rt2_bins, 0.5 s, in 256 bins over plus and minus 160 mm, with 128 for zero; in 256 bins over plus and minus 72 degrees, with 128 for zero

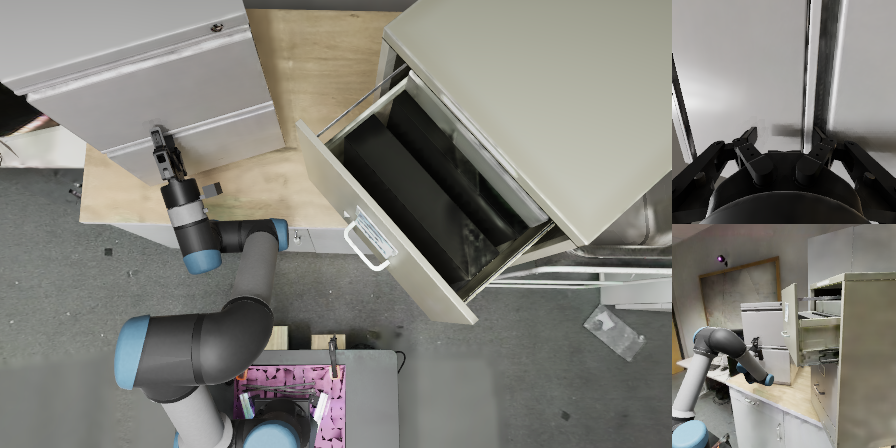R 658 224 374, 91 28 30, 28 10 -96, 85. Camera 290 -143 1414, 17 0 -99, 0 -100 0

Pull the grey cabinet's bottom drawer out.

0 84 114 127 128 128 128 0
